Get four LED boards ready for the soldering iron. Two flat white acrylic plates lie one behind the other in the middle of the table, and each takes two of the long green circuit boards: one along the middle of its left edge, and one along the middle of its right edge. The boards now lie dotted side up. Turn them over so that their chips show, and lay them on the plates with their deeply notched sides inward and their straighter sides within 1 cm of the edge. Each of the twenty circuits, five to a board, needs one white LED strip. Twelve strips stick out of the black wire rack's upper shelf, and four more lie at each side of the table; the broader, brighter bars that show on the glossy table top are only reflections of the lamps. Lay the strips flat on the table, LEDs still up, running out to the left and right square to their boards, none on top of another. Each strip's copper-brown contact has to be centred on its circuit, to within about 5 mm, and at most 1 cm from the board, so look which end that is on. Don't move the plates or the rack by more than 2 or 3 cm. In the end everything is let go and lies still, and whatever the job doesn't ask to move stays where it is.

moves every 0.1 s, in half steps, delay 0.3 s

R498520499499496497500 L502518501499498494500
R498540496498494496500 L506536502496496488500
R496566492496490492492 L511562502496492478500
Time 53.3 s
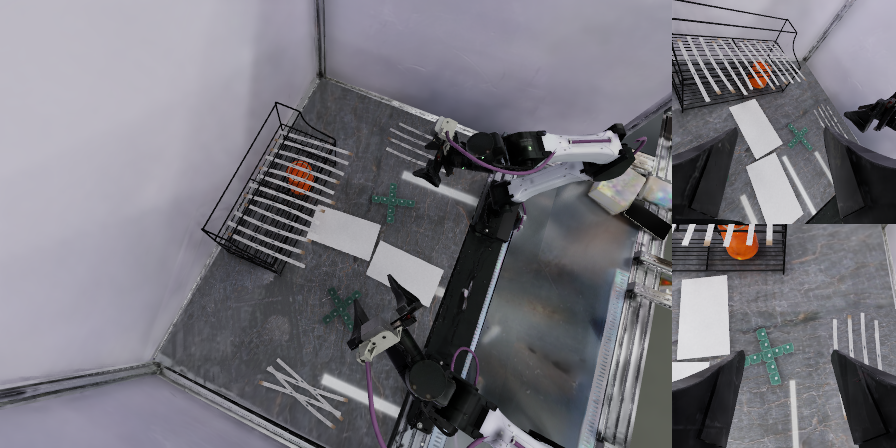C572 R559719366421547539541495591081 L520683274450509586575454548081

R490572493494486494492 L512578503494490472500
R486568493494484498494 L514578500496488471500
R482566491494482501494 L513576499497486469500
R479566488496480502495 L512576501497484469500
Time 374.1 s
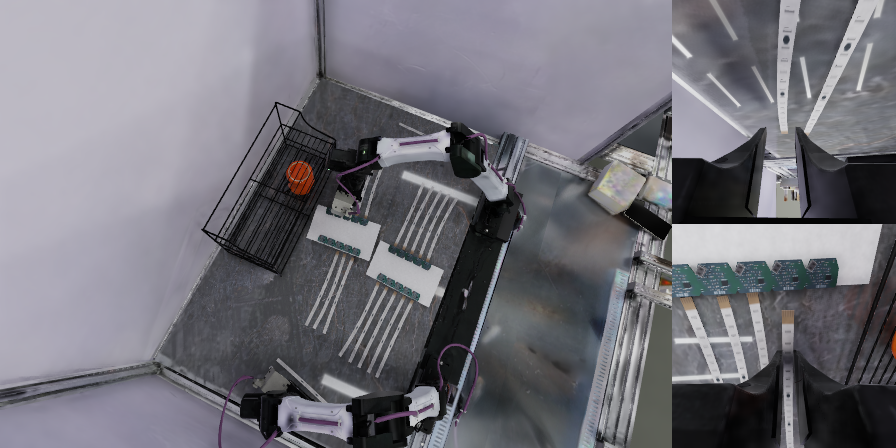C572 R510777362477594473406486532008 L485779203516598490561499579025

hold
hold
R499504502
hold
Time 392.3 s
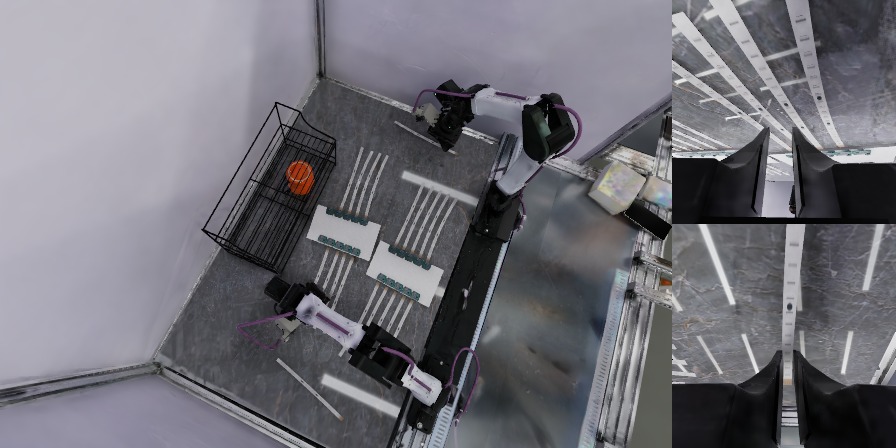C572 R594778407485599501549507587008 L493780281516598512431503572019

R402470480510544514493 L505468431501538506500
R418472489511534512493 L501468441501528506500
R419474492511538512493 L501468438500528507500
R416476492509542511493 L502468436500532507500
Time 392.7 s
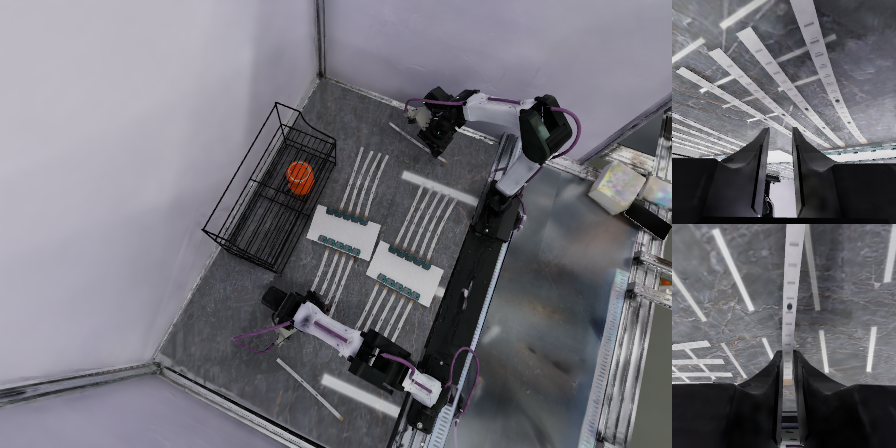C572 R585778401483599501560510579008 L493780275518598511442501582019

R404478486509544511493 L504468426498536506500
R417480490508534510493 L501470438498528506500
R420482490508538510493 L501470433497528508500
R418482489508542510493 L504472433497532508500
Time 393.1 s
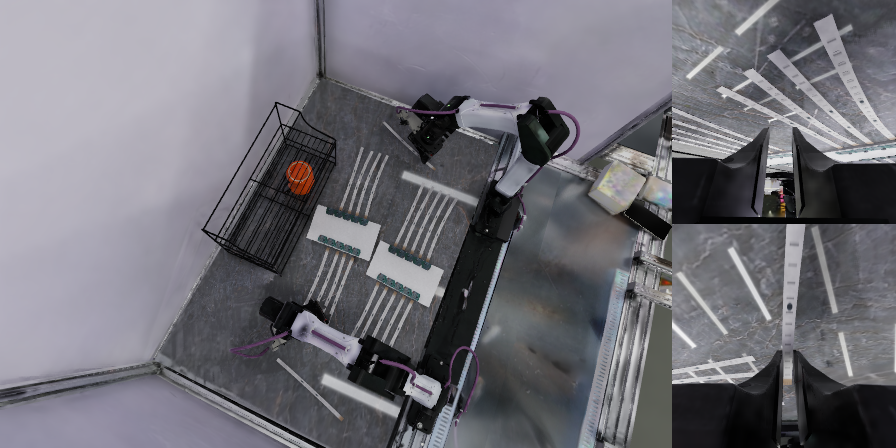C572 R575777395480598503570512570008 L494779267520597510455500589019

R403482483508546513493 L504470426498538506500
R417482488509534511493 L500470440498528506500
R418482489508538513493 L500470435498530506500
R414480488508542513493 L504472433498532506500
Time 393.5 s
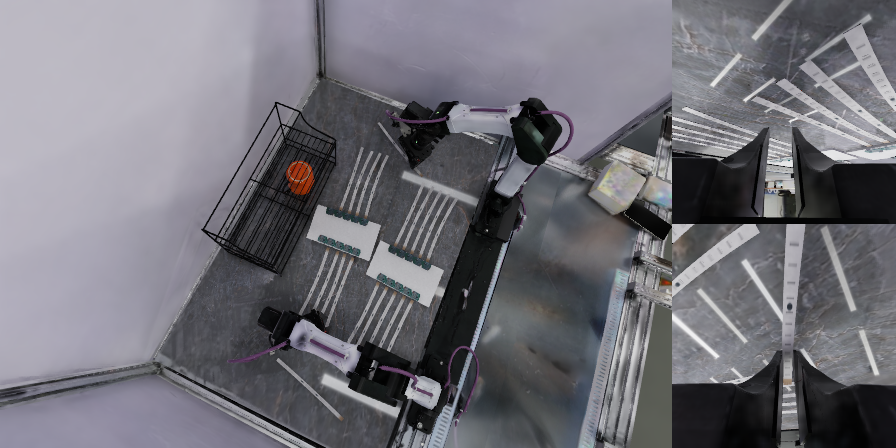C572 R565777390479598505579514560008 L494779260521597508468499595019

R398480480508544513493 L505470424498536506500
R415480487509534511493 L502470436497528508500
R417480488508538513493 L502472436497530508500
R417480488508542513493 L504472433496532507500
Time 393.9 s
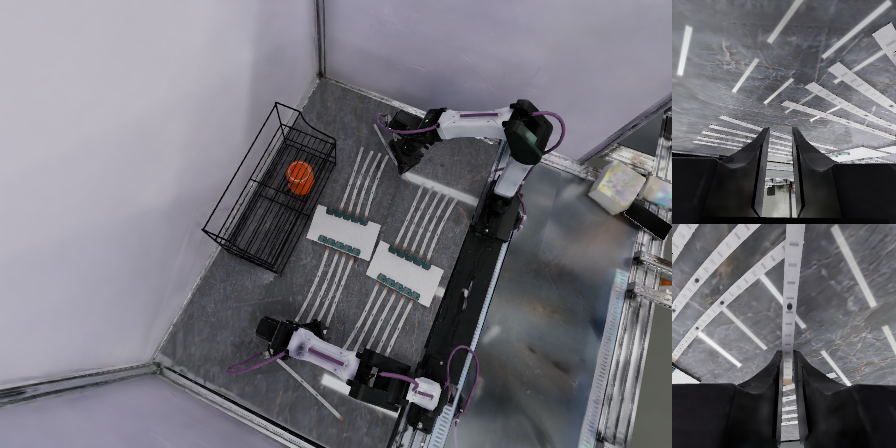C572 R556777385478597508586516548008 L495779252522597506482498598019

R401480479510546514493 L504474426497538505500
R416482482508534513493 L501474438496528507500
R418482482508536513493 L502472436498530506500
R419480484508540513493 L504472433498532506500
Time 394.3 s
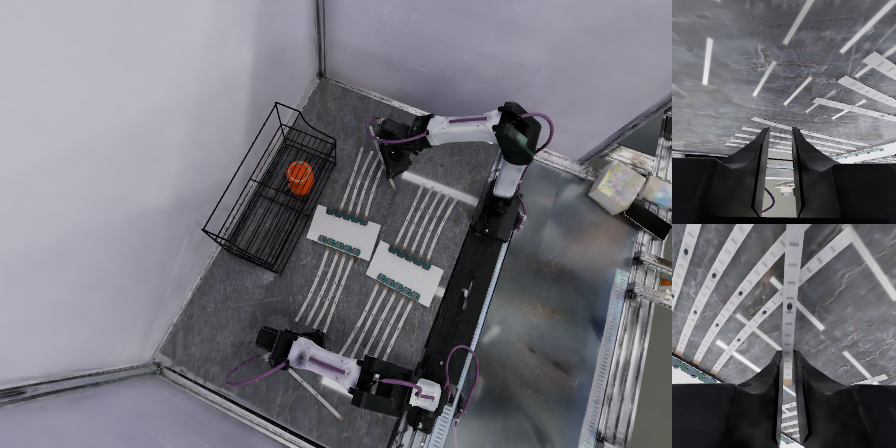C572 R545777381477597511592518535008 L495779245522598503497498600019

R404478479508546513493 L502472425498536506500
R422480479508534510493 L499474437497528508500
R426482477508536510493 L499474437497530508500
R430482479506540509493 L499476437497534508500
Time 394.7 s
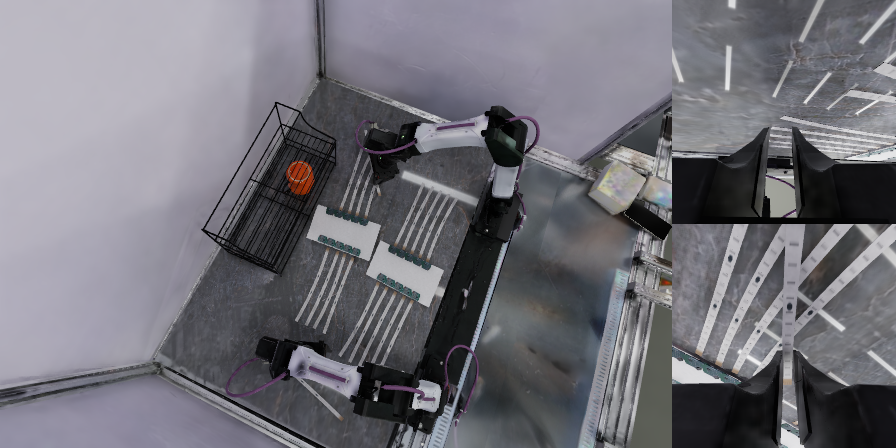C572 R534777376475596514595522521008 L496778237522598501511497599019

R413480475507546512493 L500476428497538508500
R431482478508534510493 L498476438497528508500
R435482475506536509493 L496478437496530509500
R433482477507540507493 L495482436496532509500
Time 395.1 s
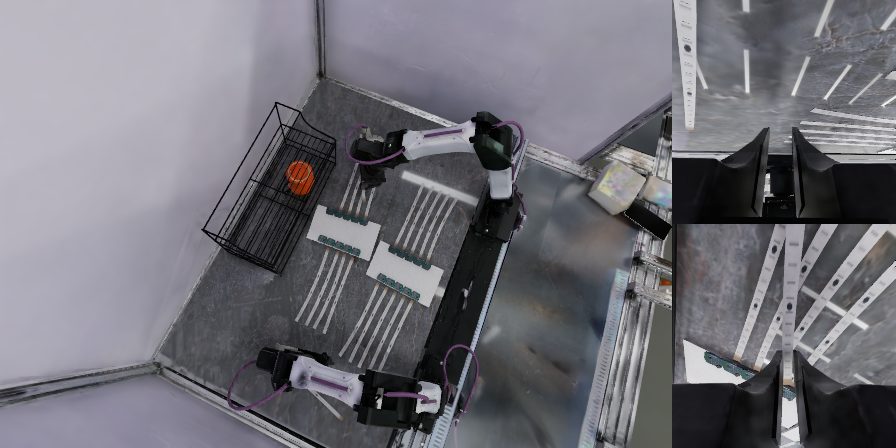C572 R524777371474595517597525508008 L497778230523597498525496597019

R419480477508542510493 L496484430496534509500
R435482475509534508493 L495482439496528509500
R456484483508530506493 L492484440496528509500
R468484493509528504493 L493488442496530509500
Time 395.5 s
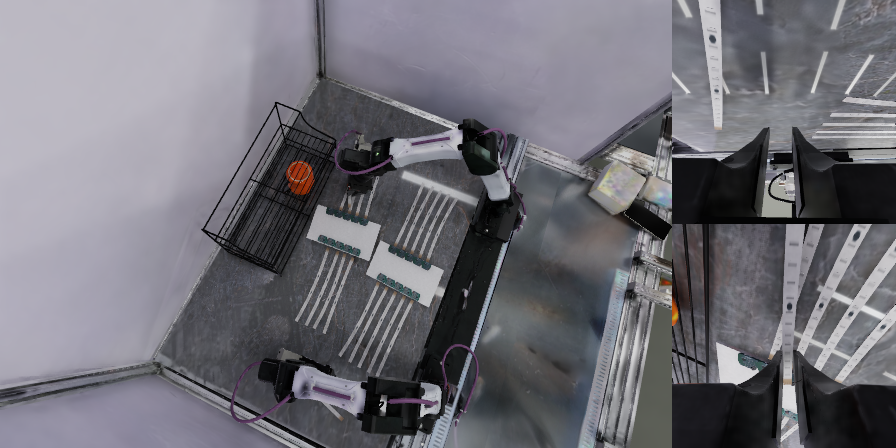C572 R513777366474594520596528493008 L498778222522597495539495592019

R466480497508524506493 L496490442497530508500
R469482496508520506493 L495490443497526508500
R476482493509516504493 L492486451496522509500
R482482498509512504493 L491484460496518509507
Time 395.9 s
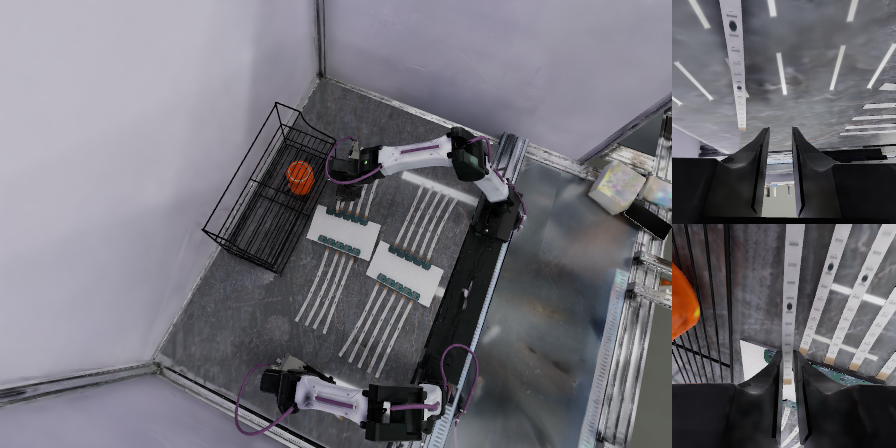C572 R506778362474594522594530482008 L498779215521598493551495586019

R487482501509510504493 L493484464496516509506
R491482503511508502493 L493484467496514509505
R491480503512506503493 L495484465496512509500
R491480503512506503493 L495484465496512509500
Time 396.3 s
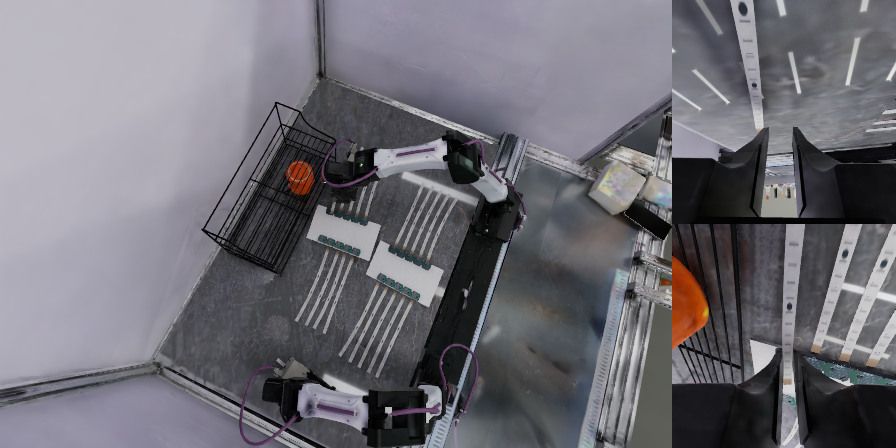C572 R503778360475594523593530477008 L499780210520598492560494580022

R491480503511506505493 L494482469496508509500
R490482501509504504493 L494480477494506508500
R493488503505502503493 L493480481496502507500
R497492505 L496480485496500507500
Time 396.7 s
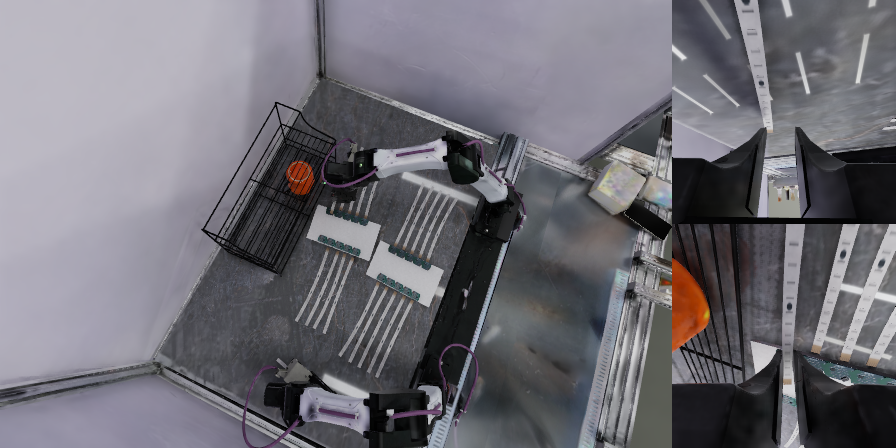C572 R503778361475594525592530476008 L499781207519598491565494576025

R499498504 L496480485496500507500
L496478485496500507500
L496480488496498507500
L498486492
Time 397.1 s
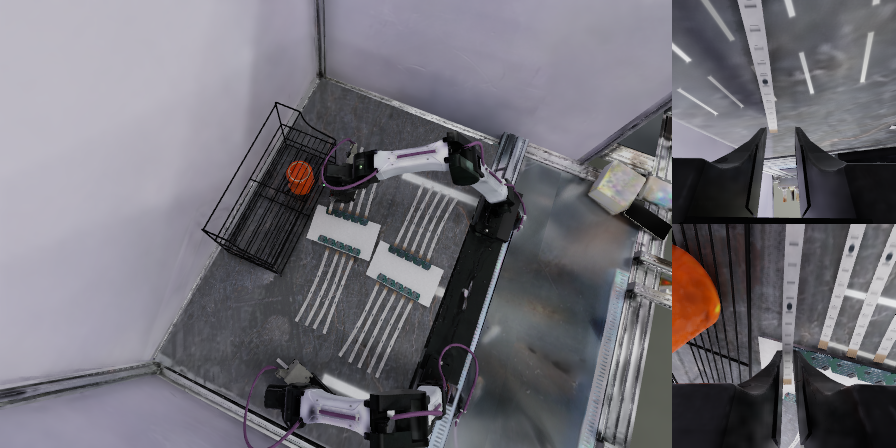C572 R502776360474593528591533476008 L498781206518598491566495575025

L501494496
hold
L504502501
L504502501
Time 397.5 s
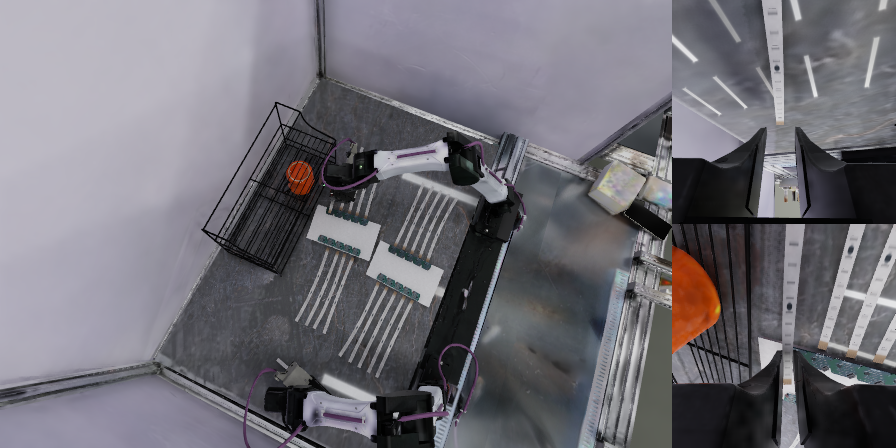C572 R502776361474592528591533476008 L497778205515598489566498575025

L504502501
L502502501
L502504501
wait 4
R503502509 L503518499
R507504519 L501534498501502498500
R511510534497500501493 L500538500
R515514549 L493536500
R520514549497500501493 L490530501
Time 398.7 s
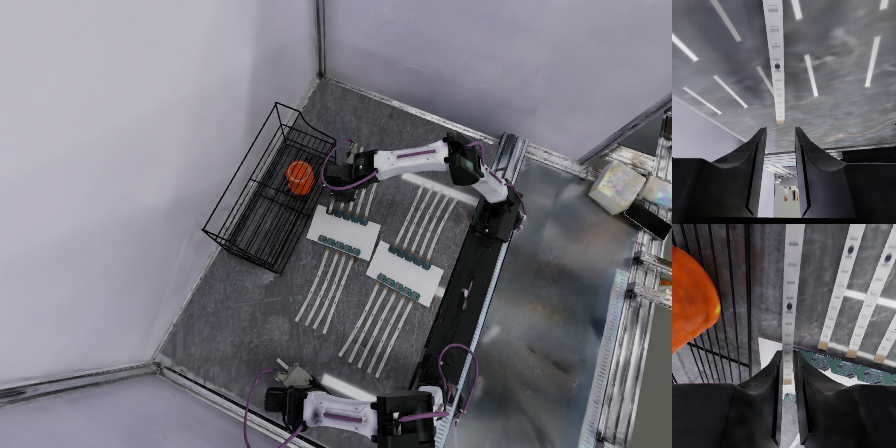C572 R502776361474593528591533476008 L498779205515598489566498575025

R515512542 L490524501
R510506528497496505493 L493520500
R504498515497496505493 L494518501
R502498508498496506493 L494514501
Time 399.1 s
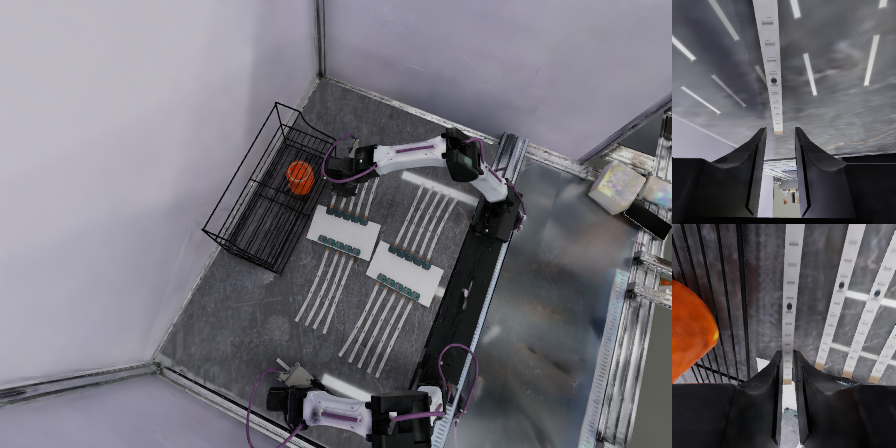C572 R504779367476593527591531474008 L499783204516598489566498575025

R499496504498496506493 L496512499
R502502501 L497512501
R504502498 L497512501
R503502495 L497510501
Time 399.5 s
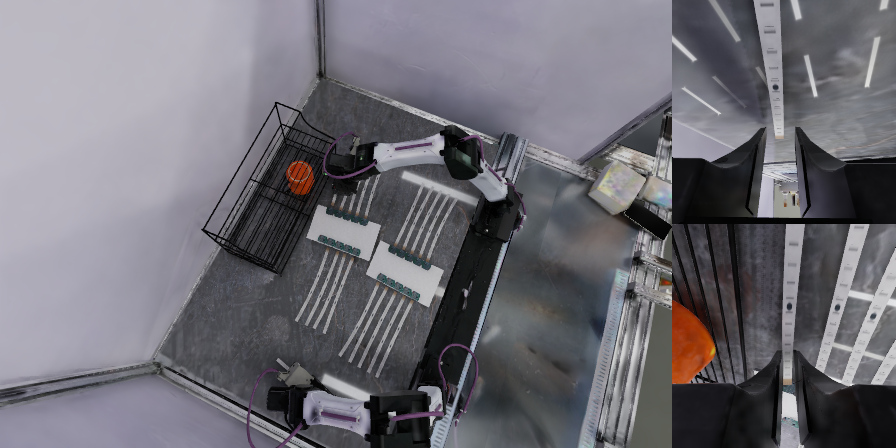C572 R504782369476593526591531474008 L498784204515598489566498575025

R503500495 L497506501
R503500492
R504500493
R506500494
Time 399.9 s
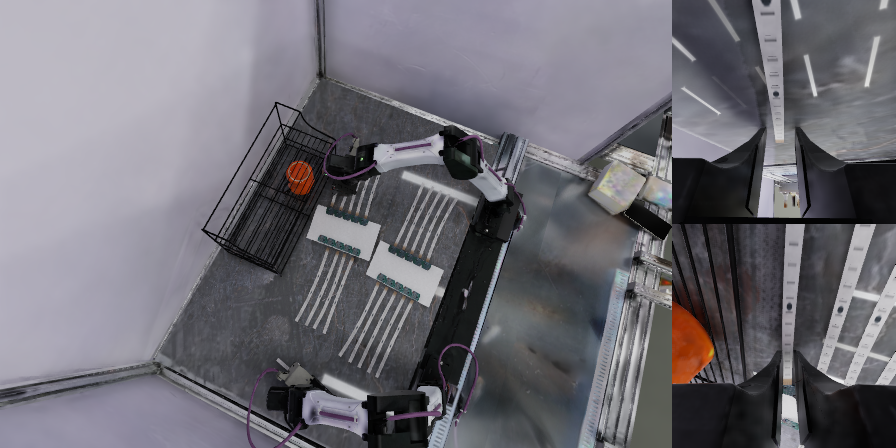C572 R504783369474593526591532474008 L498785204516598489566498575025

R507500497
R507500497
R507500497
R507500497
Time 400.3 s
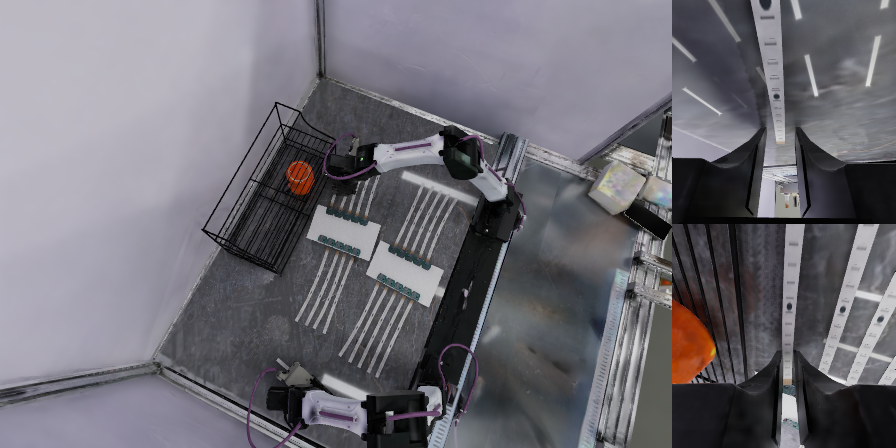C572 R503783369474593526591533474008 L498785204515598489567498574025

R507498497
R502494497
R498488499
R496484499
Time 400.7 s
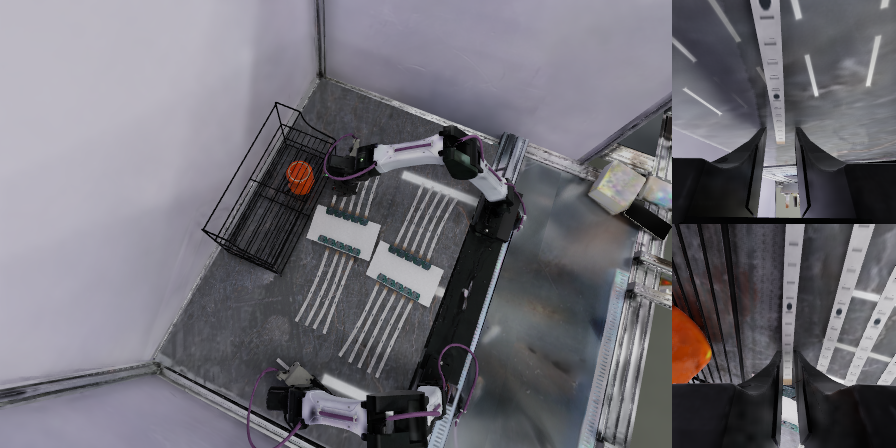C572 R504784369475593526591532474008 L498785204515598489567498574025

R496484499
R497490501
hold
hold
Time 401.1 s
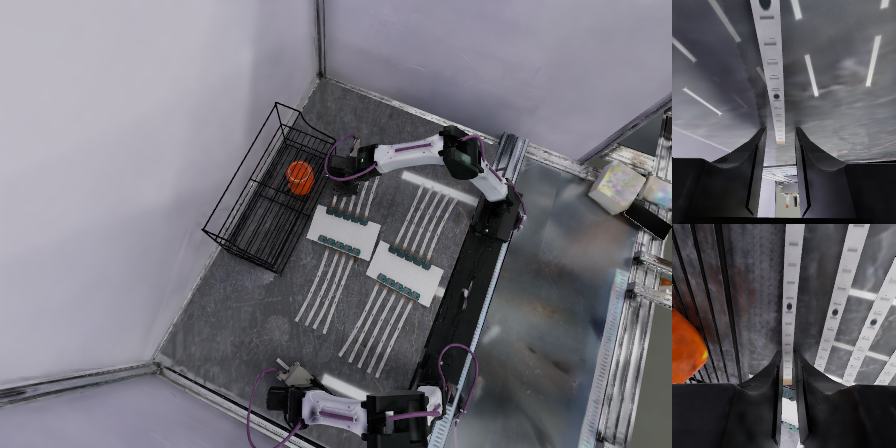C572 R504784368474593525591532474008 L498785204515598489567498574025

hold
hold
R500502500501500498514 L500498500500500500475
R500502500500500500512 L500498500500498500474
R500502500500500500510 L500498500500500500484
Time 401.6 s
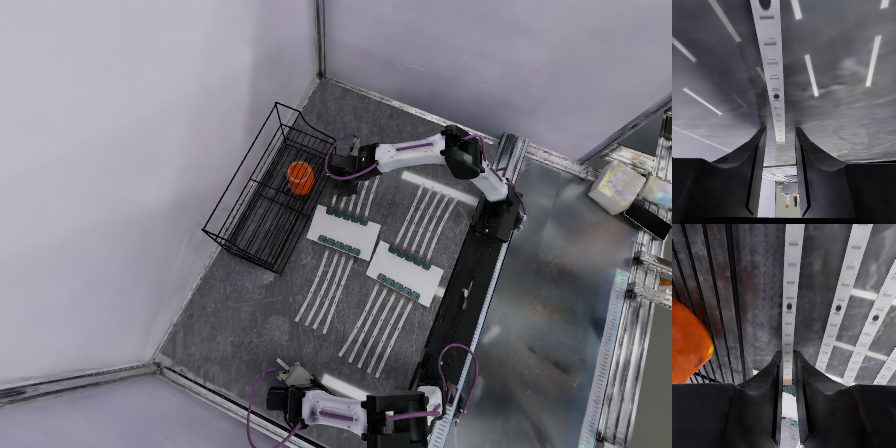C572 R504782368473593525591533475008 L498785204515598489567498574025

L498500499499500502493
L497500501499500502493
L497500501499500502493
R500500500
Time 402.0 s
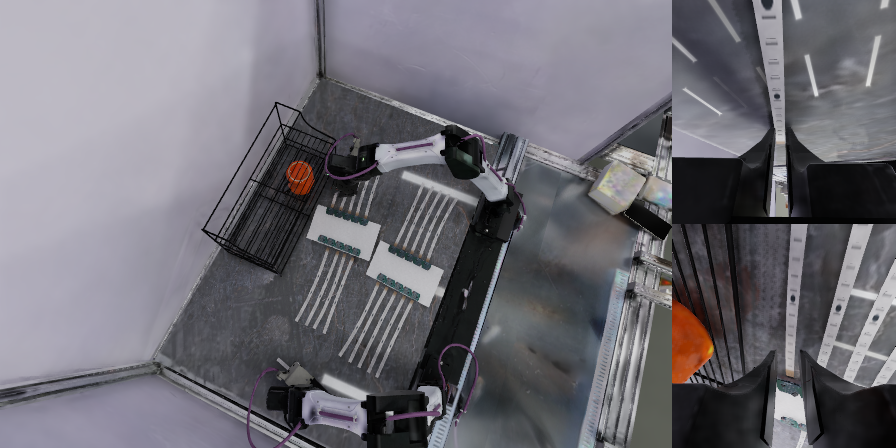C572 R504782368473593525591533475019 L498785204515598489567498574007

R500498500
R500484500
R500470500
R509450497504494501500 L499486502
R514428493508488503500 L500474500
R529416486514474507509 L499452504500498500493
R543420478522464507509 L496430507501496503493
R559438472526456505513 L493424529502486504493
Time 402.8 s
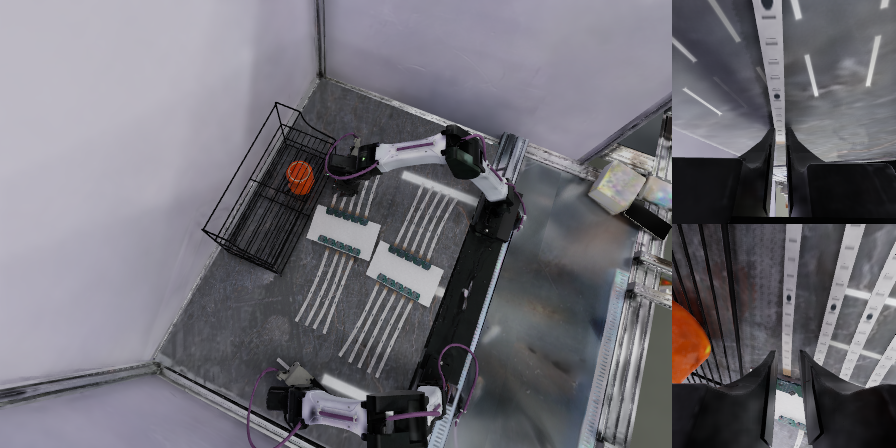C572 R505781368474593525592532476019 L498785204515598489567498574007

R556450475530454506507 L492430548504476505493
R548456482529454507511 L496452574505462503493
R543456486530454508507 L499472595509454501493
R526464493526466508505 L502484583509458501493
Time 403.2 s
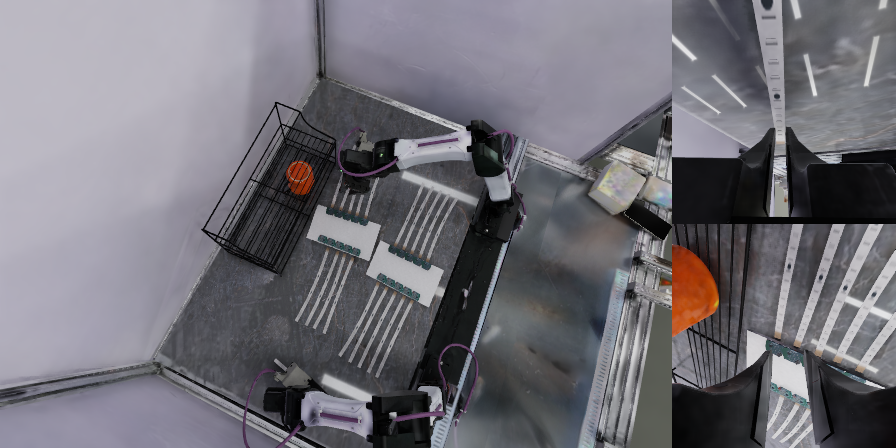C572 R512769364466590526593537493031 L497779205515598489565499576007

R526464491526466508507 L500492587510454499493
R528464490526464508507 L499498588510450499493
R527476492523470506505 L498500578508458498493
R531466490524468507507 L496500589510454499493
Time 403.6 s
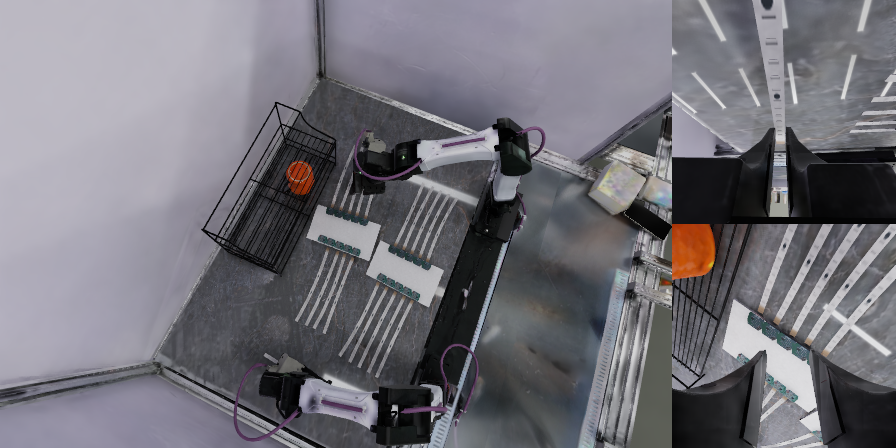C572 R520762361457586527590540516041 L495775215513599493552499585007

R529462488525466509507 L494498592510450499493
R527474489523472506505 L492498581508456498493
R529468488524468507507 L492498588510454499493
R529464488523466508506 L493500594510452499493
